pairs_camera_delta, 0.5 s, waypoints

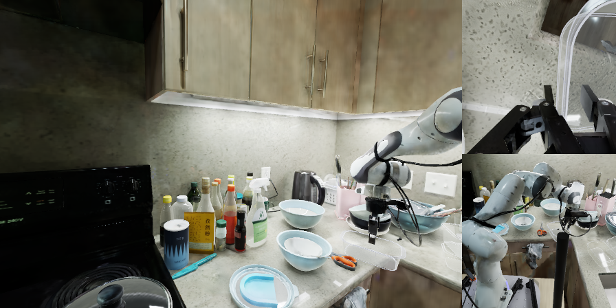R 570 346 808, -14 99 -6, -61 -13 -78, 35. Camera 459, 2 -99 -10

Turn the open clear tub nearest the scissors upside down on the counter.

position x=+0 y=+0 z=+1 rotation rx=+0.0 ry=+0.2 rz=+0.5 grip=-1
